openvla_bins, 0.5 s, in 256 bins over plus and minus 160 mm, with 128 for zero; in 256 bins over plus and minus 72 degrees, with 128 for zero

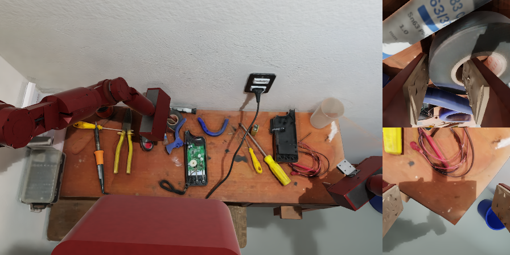R 395 133 771, -3 7 100, 80 -59 7, 74. L -67 -5 948, 38 31 87, 13 -95 28, 25. Camera 912, 0 -34 -94

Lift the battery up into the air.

77 87 152 139 96 111 159 111 119 81 128 121 129 0
